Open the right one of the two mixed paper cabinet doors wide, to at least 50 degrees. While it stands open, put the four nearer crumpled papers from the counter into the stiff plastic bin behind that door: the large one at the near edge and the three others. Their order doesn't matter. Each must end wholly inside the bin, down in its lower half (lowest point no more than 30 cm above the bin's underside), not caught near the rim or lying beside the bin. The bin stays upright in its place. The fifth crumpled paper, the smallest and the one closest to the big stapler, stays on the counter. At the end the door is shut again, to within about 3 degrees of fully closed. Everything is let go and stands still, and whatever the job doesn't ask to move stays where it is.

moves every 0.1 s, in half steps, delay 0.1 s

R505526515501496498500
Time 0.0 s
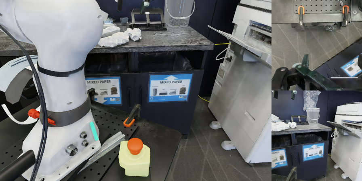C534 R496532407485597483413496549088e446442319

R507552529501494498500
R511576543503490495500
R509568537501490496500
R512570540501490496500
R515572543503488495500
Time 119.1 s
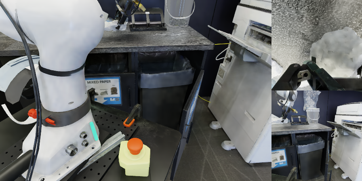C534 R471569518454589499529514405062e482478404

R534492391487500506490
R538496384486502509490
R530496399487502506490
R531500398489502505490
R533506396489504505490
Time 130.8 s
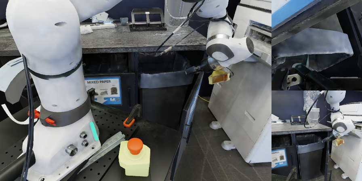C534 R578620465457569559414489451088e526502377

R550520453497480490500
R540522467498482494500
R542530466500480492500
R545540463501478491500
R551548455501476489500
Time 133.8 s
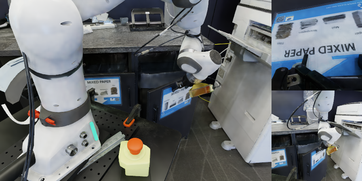C534 R564646466478581554407500462088e522504384

R450500591502524501500
R455502598502524501500
R459506605502526501500
R467510598502524501500
R477514597502522499500
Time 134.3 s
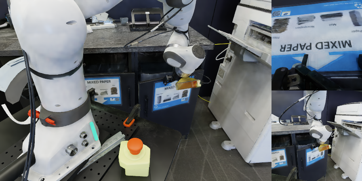C534 R555644481486581556403499478088e517504390

R483516595504522499500
R492518584504520499500
R494518577506518500500
R499520559506512500500
R503520543506508500500
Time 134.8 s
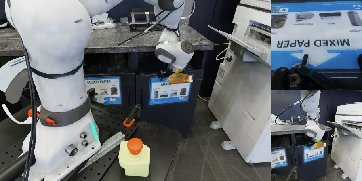C534 R552643491491582557401499486088e514506395

R509494495504506499500
R511468453504506499500
R508442418
R501420395
R494430420504496501500
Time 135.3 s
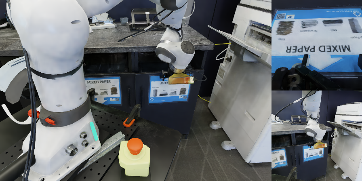C534 R555641484495582558400500492088e516504392

R483448453504494501500
R473472487502492499500
R466488511502492501500
R469496522502492501500
R475498522504494501500
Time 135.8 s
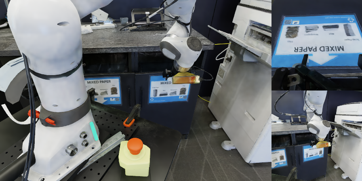C534 R556634474494581558400499492088e519494383

R485498519504494499500
R496498514
R504500505
R505502503
R505502503
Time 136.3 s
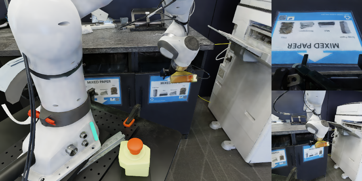C534 R553633476493581558401500489088e519494384

R505502503
R507502504
R507502504
R505502503
R502504501
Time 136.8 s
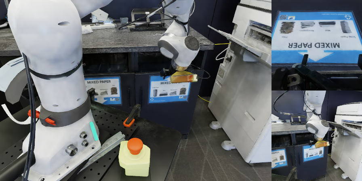C534 R554633476494581559401500489088e519494384

R501504502
R499504502
R499504502
hold
hold
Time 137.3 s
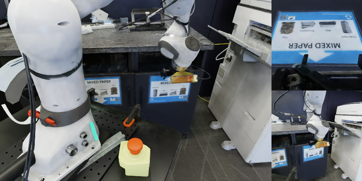C534 R554633476493581559401500489088e519494384

hold
hold
hold
hold
hold
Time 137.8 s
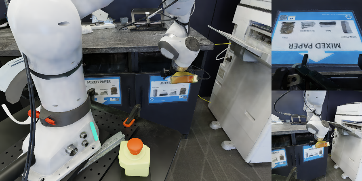C534 R554634477493580559401500489088e519495384

hold
hold
hold
hold
hold
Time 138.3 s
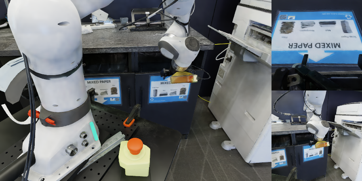C534 R554633477493580559401500489088e519495384

hold
hold
hold
hold
hold
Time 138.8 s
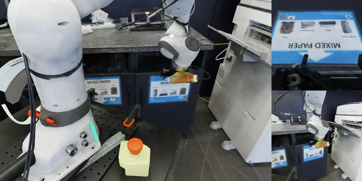C534 R554633477493580559401500489088e519495384

done
